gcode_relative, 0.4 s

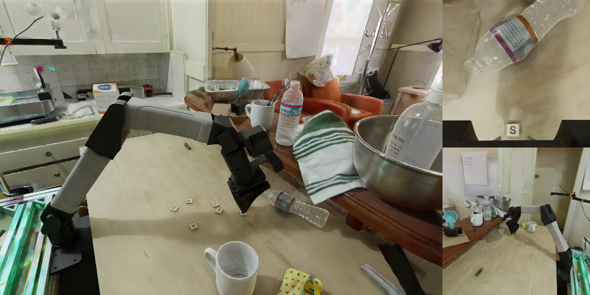R 451 -206 36, 40 -14 -91, -34 -94 0, 34. Camera 125 -590 488, 48 74 -47, 85 -53 3

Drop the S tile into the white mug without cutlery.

G91 G1 X4.0 Y0.5 Z-11.5 A-0.2 B-0.2 C0.1 S33.3
